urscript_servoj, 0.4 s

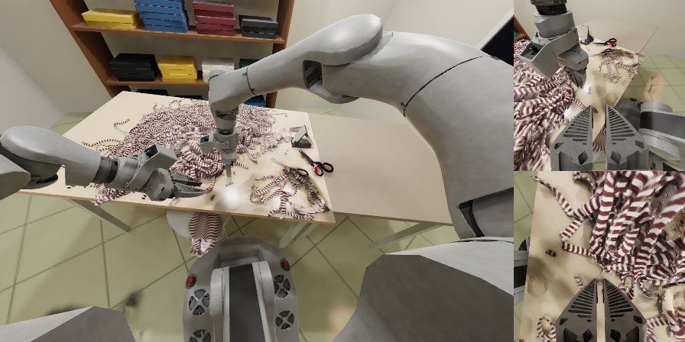R joints 47 -2 -120 -74 64 -56 38, 497 22 17, -1 0 -100, 100 -3 -1, 13. L joints 72 66 -20 -146 -42 60 -43, 359 123 125, 26 -59 -77, -91 -40 0, 29. Base. Head -10 51. Camera 47 13 592, 61 -16 -77, -15 -98 9
servoj([0.8282, -0.0417, -2.1002, -1.2966, 1.1092, -0.9759, 0.6680]) # right
rq_move(227) # right
servoj([1.2628, 1.1569, -0.3494, -2.5539, -0.7265, 1.0440, -0.7445]) # left
rq_move(192) # left
set_base([0.000, 0.000, 0.0000])
set_head([-0.1800, 0.8966])

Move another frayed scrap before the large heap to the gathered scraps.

servoj([0.8534, -0.0481, -2.0969, -1.3162, 1.1120, -0.9861, 0.6728]) # right
rq_move(233) # right
rq_move(191) # left
set_base([0.000, 0.000, -0.0005])
set_head([-0.1800, 0.8938])
